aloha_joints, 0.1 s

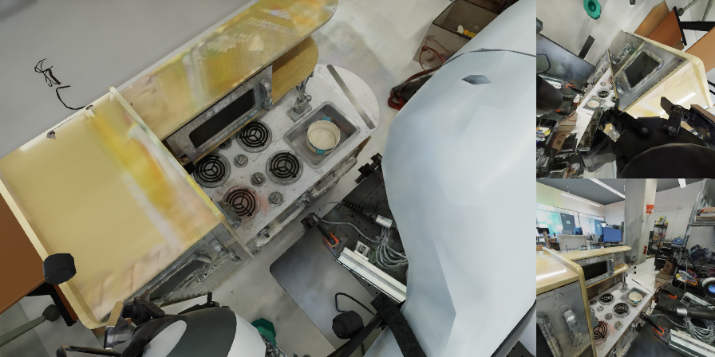R joints -16 44 93 -114 -70 94 143, 371 458 489, 41 -12 -90, 66 72 20, 88. Camera 306 333 973, 25 -20 -95, -63 -78 0
[-0.280, 0.771, 1.621, -1.994, -1.222, 1.647, 2.489, 1.00]

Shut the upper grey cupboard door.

done
